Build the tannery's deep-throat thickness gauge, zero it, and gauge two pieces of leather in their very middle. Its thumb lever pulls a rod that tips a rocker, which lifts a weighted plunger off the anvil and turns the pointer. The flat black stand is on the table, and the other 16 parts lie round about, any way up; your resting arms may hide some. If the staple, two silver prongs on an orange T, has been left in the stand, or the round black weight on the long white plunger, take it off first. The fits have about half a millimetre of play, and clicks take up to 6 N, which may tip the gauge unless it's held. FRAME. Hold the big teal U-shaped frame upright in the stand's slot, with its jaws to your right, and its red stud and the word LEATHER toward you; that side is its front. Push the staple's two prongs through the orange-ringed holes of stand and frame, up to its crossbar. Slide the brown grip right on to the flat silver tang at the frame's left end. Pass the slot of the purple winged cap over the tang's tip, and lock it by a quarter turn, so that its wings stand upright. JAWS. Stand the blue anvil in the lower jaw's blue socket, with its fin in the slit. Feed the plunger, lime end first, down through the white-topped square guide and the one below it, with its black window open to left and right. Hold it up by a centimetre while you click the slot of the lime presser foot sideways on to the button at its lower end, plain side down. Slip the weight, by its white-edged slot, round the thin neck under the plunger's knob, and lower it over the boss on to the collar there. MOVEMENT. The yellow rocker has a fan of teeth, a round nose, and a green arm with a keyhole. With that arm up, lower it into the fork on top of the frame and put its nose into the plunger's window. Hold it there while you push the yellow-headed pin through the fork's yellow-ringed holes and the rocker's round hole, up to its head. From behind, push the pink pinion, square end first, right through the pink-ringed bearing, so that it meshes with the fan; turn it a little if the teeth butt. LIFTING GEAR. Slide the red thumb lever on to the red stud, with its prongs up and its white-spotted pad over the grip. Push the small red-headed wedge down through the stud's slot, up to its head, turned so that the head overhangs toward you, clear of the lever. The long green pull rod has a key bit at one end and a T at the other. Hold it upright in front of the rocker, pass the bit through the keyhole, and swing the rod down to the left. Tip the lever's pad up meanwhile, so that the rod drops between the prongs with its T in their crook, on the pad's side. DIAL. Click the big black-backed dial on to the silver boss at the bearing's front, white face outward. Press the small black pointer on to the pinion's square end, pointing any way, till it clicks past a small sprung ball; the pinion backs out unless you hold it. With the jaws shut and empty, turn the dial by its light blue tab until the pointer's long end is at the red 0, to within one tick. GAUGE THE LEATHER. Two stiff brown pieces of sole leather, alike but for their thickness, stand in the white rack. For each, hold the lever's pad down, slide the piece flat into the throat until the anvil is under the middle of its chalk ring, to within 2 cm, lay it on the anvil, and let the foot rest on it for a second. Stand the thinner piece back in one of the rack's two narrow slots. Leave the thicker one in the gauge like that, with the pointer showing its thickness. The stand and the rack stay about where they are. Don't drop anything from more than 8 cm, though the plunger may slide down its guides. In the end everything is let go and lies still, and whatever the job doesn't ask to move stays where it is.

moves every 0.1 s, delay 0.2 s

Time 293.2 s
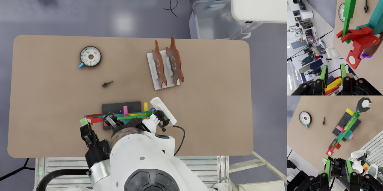C584 R492646240480597516567526430029e585618148 L457688246460556573523583449024e407617113

R508491510499490504500 L495505523489496492500
R509491511499492504500 L494501521491497493500
R511499512499492503500 L492502526491497493500
R509510514499489504500 L495505523489496492500
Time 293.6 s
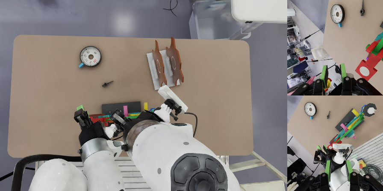C584 R497640243472595512573529438029e588617149 L453689257463569562534572439024e407616124

R510510515499492504500 L494502521491497493500
R507516513499490504500 L493502527491497493500
R500523508499486504500 L494504524489496492500
R502523511498490504500 L494501522490497493500
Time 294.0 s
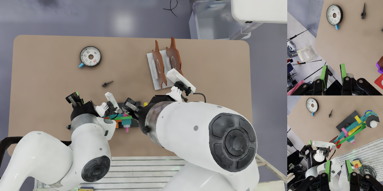C584 R500643248467594507579532447029e589617150 L450691265468579552543561434024e407615134

R502523511498490504500 L493503525491497493500
R496524504498487504500 L496505521490496492500
R498526507498490503500 L494501521490497494500
R498527508498489503500 L493503526490497493500
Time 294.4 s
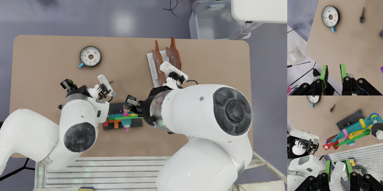C584 R501653251461592499585535461029e588618152 L448692274475588540552547429024e407616145

R494525503498486503500 L496506522489496492500
R496526504498489502500e480508508 L494504522491497493500
R496528507499489501500e477510509 L492506525491497493500
R494527502499486501500 L497509522490497492500
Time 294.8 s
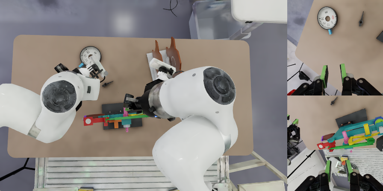C584 R500666253459590488589538474029e583620155 L444694284483595525560530426024e407620158

R497527505498489500500 L495507521490497493500
R496529507498489500500 L494510522490497493500
R493526502499486499500 L497511518490497493500
R495524504499489499500 L497508516492497494500
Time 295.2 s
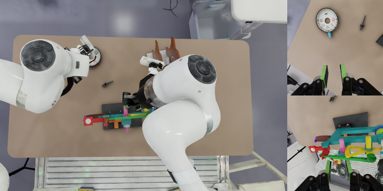C584 R498679255461590479592538491029e574625160 L441699294493599510567512427024e407627174

R496524505500490499500 L495511517495498496500
R496521501500488499500 L497514516496499497500
R495519499500493498500 L496523518497499498500
R495517500 L494530520
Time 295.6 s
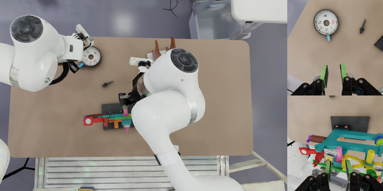C584 R497688255466590473593537505029e569629165 L440703300499600502569502428024e406634184

R496506498 L496523513
R499502498 L498522508
L498526506
L498533507
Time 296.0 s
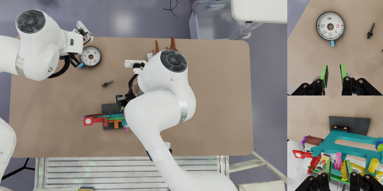C584 R495694255468591472593535508029e567631166 L438714306500600500570500429024e406641191

L498535505
L499530501
L500528499
L500519500
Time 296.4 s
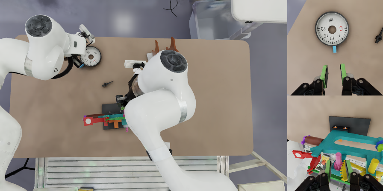C584 R495694255468590472593535508029e567631166 L437728308500600500570500428024e405644194

L499515501
L499513501
L500516501
L500514501
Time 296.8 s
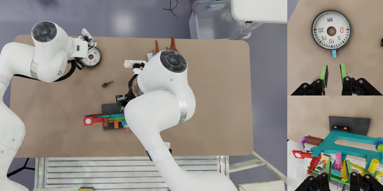C584 R495694255468591472593535508029e567631166 L437736308500600500570500428024e405645195

L499509500
L499505500
L499505500
L500506501
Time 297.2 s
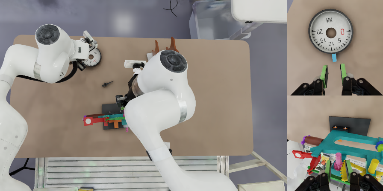C584 R495694255468591472593535508029e567631166 L437740308500600500570500428024e405646196

L500508501
L500509501
L499506500
L499502500
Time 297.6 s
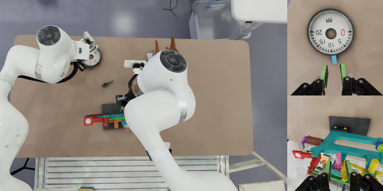C584 R495694255468591472593535508029e567631166 L438743308500600500570500428024e405647196

hold
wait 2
L500509500
L500515500
L500516501
